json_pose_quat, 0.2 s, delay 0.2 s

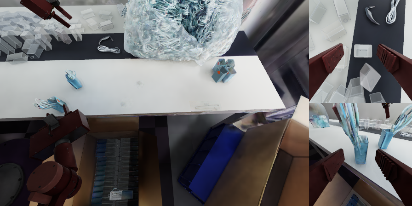R 460 -127 718, 10 94 -31, 99 -11 1, 55. L 739 289 762, 41 -28 -87, -56 -83 0, 61. Camera 622 -505 1169, 28 30 -91, 73 -68 0
{"right": {"position": [0.460, -0.127, 0.718], "rotation": [0.390, -0.601, -0.543, -0.438], "gripper": 0.055}, "left": {"position": [0.739, 0.289, 0.762], "rotation": [0.077, 0.924, -0.282, 0.246], "gripper": 0.061}}

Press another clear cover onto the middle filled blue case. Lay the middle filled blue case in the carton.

{"right": {"position": [0.460, -0.090, 0.704], "rotation": [0.394, -0.597, -0.543, -0.439]}, "left": {"position": [0.742, 0.284, 0.727], "rotation": [0.078, 0.924, -0.282, 0.246], "gripper": 0.059}}
